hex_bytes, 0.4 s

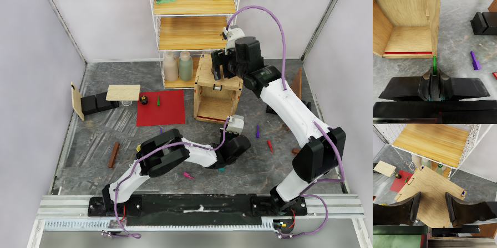R 113 666 625, -35 45 82, 92 0 40, 70. L 161 932 496, 18 32 93, 98 1 -20, 10. Camera 955, -2 87 50, 100 3 0

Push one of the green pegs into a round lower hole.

80080080080080080029B82A7FE8A7800800800FFF
